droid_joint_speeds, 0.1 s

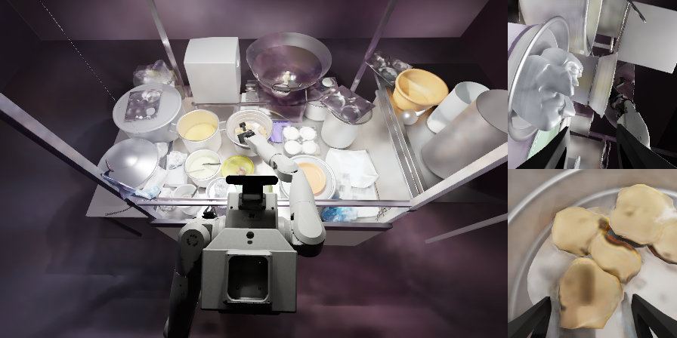R joints -66 -1 91 31 -83 -25 -6, 854 99 175, 61 31 -73, 45 -89 0, 67. L joints -59 11 4 -127 111 -1 14, 277 271 210, 99 0 -15, 15 17 97, 38. Camera -197 -31 1553, 49 3 -87, 2 -100 -2

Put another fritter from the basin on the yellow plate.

[0.02, 0.10, 0.03, -0.20, 0.03, 0.05, 0.10, 0.26, 0.00, 0.00, 0.00, 0.00, 0.00, 0.00, 0.00, 0.58]
